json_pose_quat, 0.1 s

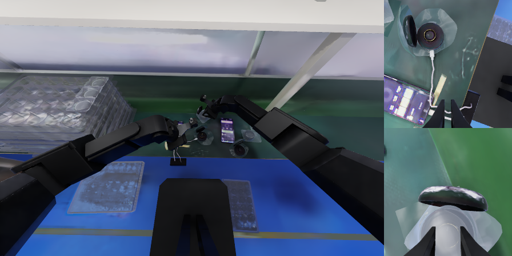R 626 -53 32, 22 53 -82, 93 -38 1, 23. L 406 57 132, 16 -43 -89, -94 -34 -1, 6. Base. Camera 218 26 569, 49 0 -87, 1 -100 1
{"right": {"position": [0.626, -0.053, 0.032], "rotation": [0.167, -0.790, -0.533, -0.254], "gripper": 0.023}, "left": {"position": [0.406, 0.057, 0.132], "rotation": [0.134, 0.794, -0.559, 0.197], "gripper": 0.006}, "base": [0.000, 0.000, 0.000]}

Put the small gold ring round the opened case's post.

{"right": {"rotation": [0.166, -0.790, -0.533, -0.253], "gripper": 0.020}, "left": {"gripper": 0.007}}
